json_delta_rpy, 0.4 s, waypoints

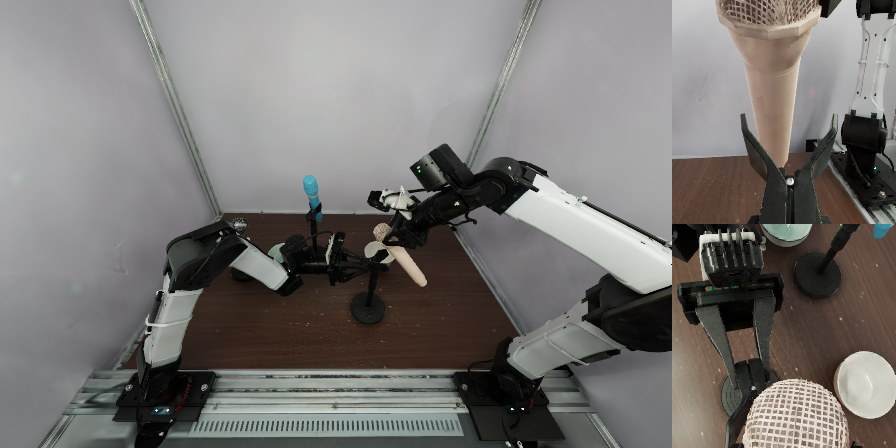R 227 -128 317, 37 49 -79, 90 -38 19, 49. L 228 -75 202, -16 -97 15, -99 17 2, 27. Camera -187 11 670, 79 -2 -62, -1 -100 2

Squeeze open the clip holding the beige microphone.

{"right": {"position": {"x": -7.0, "y": 4.5, "z": 20.6}, "rotation": {"roll": 5.7, "pitch": -1.1, "yaw": -2.5}, "grip": 0.07}, "left": {"position": {"x": -0.6, "y": 7.8, "z": 3.8}, "rotation": {"roll": -0.8, "pitch": -0.4, "yaw": -0.1}, "grip": 0.00}}
